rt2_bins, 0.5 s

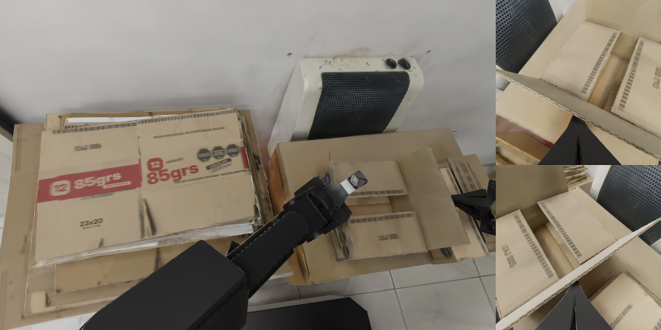R 431 -228 164, 46 63 -62, 81 -58 1, 0. L 465 44 158, 38 -68 -62, -88 -47 -2, 0. Camera 315 322 733, 38 -15 -92, -12 -99 11

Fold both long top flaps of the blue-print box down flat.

0 128 172 112 127 129 128 255 127 82 113 128 128 127 255
